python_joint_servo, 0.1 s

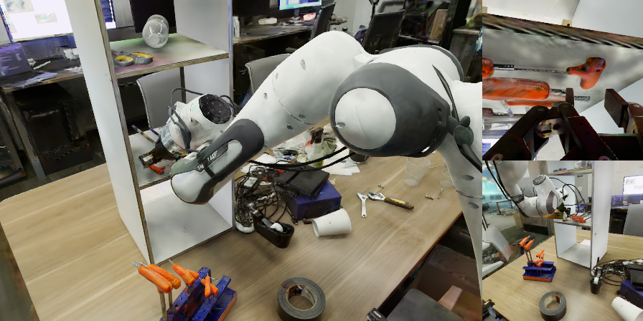R joints 6 33 2 -103 -10 185 8, 815 127 345, 73 11 -67, -14 99 1, 33. Camera 61 432 836, 65 -54 -53, -63 -77 0
arm.servo_j([0.102, 0.575, 0.034, -1.801, -0.176, 3.231, 0.145])
arm.gripper.move(0.033)

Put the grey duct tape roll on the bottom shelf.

arm.servo_j([0.094, 0.533, 0.043, -1.835, -0.177, 3.222, 0.144])
arm.gripper.move(0.034)
